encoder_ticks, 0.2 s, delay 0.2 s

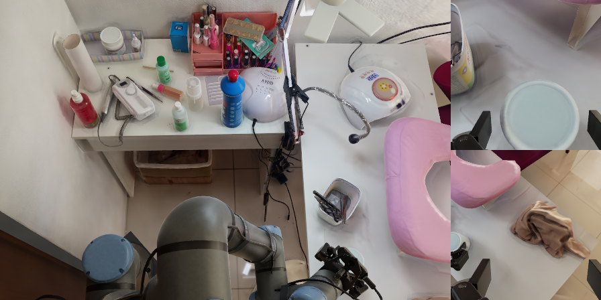R joints -72 -55 -111 -77 81 16, 379 -368 418, 47 -2 -88, -2 -100 1, 88. L joints -129 -121 -124 15 114 -28, 455 -109 45, 70 -6 -71, -8 -100 1, 88. Camera 67 -23 1240, 29 30 -91, 72 -70 0
1226,1424,784,1171,2970,2226,88,576,670,633,2214,3340,1733,88

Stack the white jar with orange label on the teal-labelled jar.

1226,1424,784,1171,2970,2226,88,556,749,607,2150,3358,1707,88
